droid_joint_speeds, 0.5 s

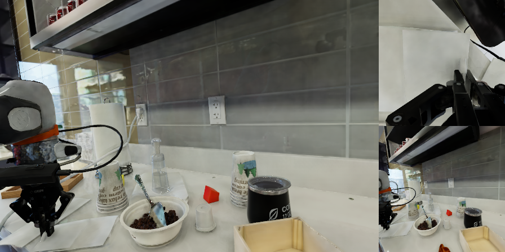R joints 30 -11 26 -169 16 159 -12, 262 -199 11, 1 0 -100, 59 80 1, 9. Camera -317 -127 281, 71 -70 -9, -70 -71 -7

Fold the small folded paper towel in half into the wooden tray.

[0.01, -0.04, -0.01, 0.00, 0.00, -0.04, 0.01, 1.00]
